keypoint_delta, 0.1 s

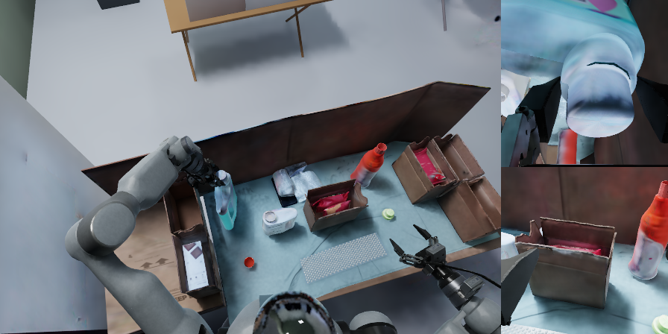R 479 978 267, -44 25 86, 89 -1 46, 98. L -137 1042 501, 38 91 13, -33 0 94, 59. Camera 1307, -2 88 47, 100 2 0

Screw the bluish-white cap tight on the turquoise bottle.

L510502499515501461487500537
